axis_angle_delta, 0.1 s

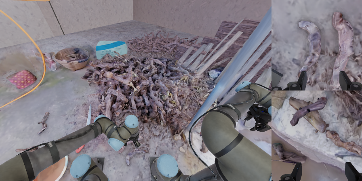R 205 -838 419, 0 0 -100, 97 -26 0, 72. L 157 -58 237, -4 -2 -100, 86 51 -4, 56. Camera -114 -67 1073, 70 0 -71, 0 -100 0

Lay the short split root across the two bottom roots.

right position: 0.0 0.0 0.0; gripper: 7.1
left position: 0.3 5.7 1.5; rotation: 0.09 0.09 0.99 10.3; gripper: 5.6
